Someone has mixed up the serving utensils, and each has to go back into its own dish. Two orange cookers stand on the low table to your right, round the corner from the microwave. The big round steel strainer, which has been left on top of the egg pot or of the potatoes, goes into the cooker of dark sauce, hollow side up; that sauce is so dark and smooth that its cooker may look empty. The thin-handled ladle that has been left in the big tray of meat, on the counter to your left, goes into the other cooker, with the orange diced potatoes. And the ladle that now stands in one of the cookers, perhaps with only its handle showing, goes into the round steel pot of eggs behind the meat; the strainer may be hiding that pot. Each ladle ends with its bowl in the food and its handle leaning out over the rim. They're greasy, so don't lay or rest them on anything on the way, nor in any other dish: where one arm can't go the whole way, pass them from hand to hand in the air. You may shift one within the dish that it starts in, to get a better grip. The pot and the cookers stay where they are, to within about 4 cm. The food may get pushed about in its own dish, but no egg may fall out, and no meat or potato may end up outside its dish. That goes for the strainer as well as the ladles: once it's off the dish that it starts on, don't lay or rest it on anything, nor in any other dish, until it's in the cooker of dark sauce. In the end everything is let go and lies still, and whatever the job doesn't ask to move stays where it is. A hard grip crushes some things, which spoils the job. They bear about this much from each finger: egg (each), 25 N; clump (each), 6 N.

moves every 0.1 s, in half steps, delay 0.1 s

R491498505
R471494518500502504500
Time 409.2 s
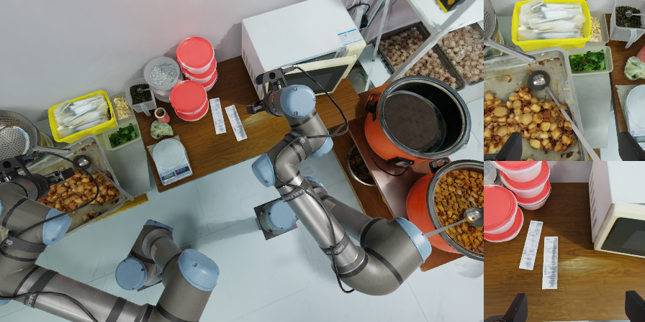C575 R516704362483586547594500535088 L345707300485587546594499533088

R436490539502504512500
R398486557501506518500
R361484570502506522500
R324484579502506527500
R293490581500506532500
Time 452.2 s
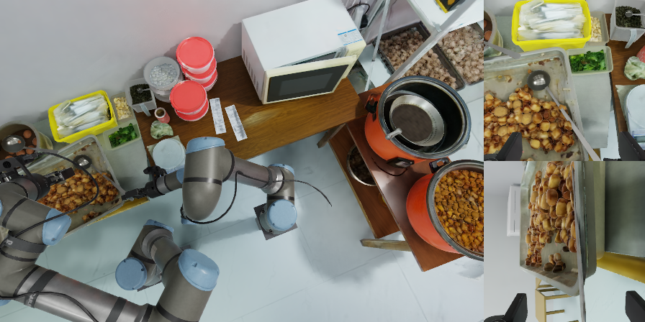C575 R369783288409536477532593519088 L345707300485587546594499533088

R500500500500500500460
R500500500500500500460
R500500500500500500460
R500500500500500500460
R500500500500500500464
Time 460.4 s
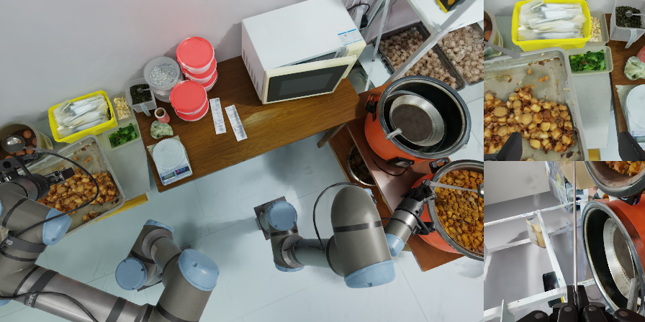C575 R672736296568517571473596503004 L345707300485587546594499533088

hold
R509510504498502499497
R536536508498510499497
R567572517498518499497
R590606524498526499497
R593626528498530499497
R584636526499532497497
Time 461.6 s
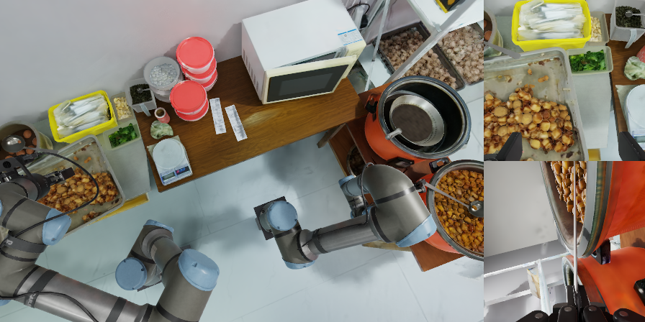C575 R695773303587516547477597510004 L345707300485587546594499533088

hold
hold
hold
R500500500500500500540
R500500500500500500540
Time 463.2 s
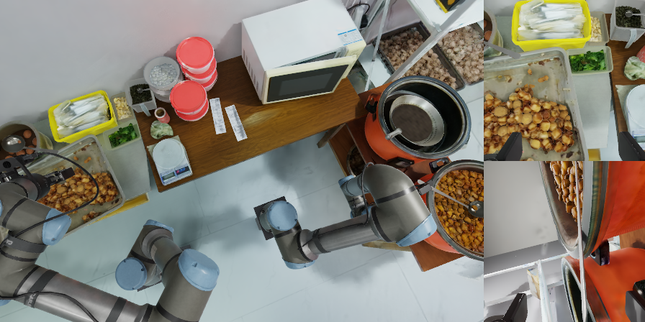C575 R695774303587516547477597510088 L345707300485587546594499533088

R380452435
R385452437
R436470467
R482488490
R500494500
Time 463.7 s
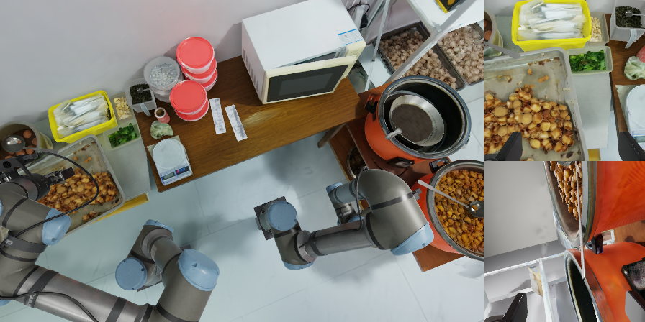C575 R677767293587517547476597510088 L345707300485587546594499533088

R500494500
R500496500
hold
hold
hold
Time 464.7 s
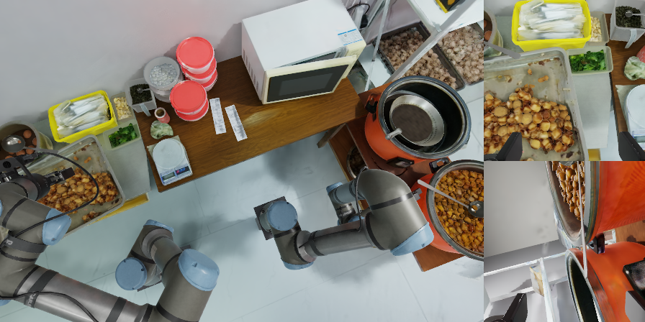C575 R677767293587516547477597510088 L345707300485587546594499533088

hold
hold
hold
hold
hold
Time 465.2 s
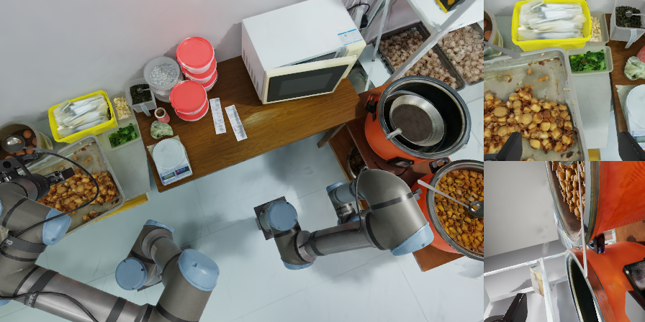C575 R677767293587516547477597510088 L345707300485587546594499533088

done
